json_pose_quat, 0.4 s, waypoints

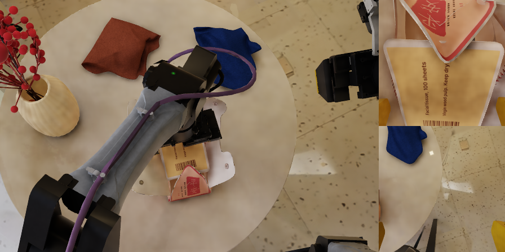R 273 -277 312, 47 -1 -88, 0 -100 1, 93. L 286 0 99, 1 -1 -100, 6 -100 1, 92. Camera 50 28 818, 34 -7 -94, -19 -98 0
{"right": {"position": [0.273, -0.277, 0.312], "rotation": [0.006, 0.970, 0.000, 0.243], "gripper": 0.093}, "left": {"position": [0.286, 0.000, 0.099], "rotation": [0.005, 1.000, 0.030, 0.006], "gripper": 0.092}}

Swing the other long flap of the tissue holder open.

{"left": {"position": [0.297, 0.000, 0.097], "rotation": [0.000, 0.999, 0.015, -0.049], "gripper": 0.093}}
